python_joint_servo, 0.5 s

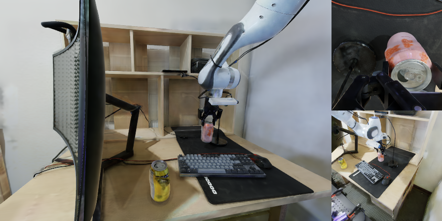R joints 5 25 -2 -110 3 144 -2, 669 32 167, 16 1 -99, -2 100 1, 64. Camera 13 388 367, 97 -15 -16, -15 -99 0
arm.servo_j([0.079, 0.430, -0.035, -1.912, 0.044, 2.511, -0.030])
arm.gripper.move(0.064)

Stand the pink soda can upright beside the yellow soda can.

arm.servo_j([0.118, 0.354, -0.051, -1.959, 0.024, 2.458, 0.029])
